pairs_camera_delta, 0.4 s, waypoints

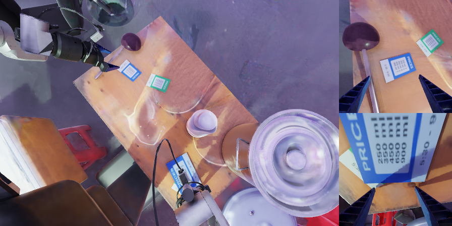R 113 379 703, 6 27 96, 89 -46 7, 81. L -262 -251 688, 59 -11 80, 52 81 -28, 97. Camera 761, 1 -13 -99

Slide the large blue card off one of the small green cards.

R: position x=-8 y=-22 z=+3 rotation rx=+0.1 ry=-0.2 rz=-1.8 grip=-1 | L: position x=+0 y=+0 z=+0 grip=+1
